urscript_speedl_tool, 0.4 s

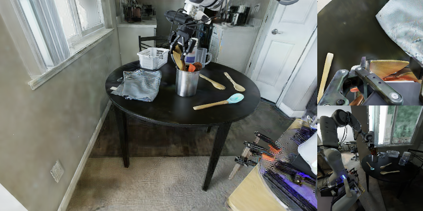R 94 219 770, -27 96 -3, -58 -14 80, 76. Camera 462, 1 56 83, 100 -2 0

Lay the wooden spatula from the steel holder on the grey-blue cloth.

speedl(in_tool([-0.001, 0.001, 0.000, 0.00, 0.00, 0.00]), a=5)
rq_move(48)
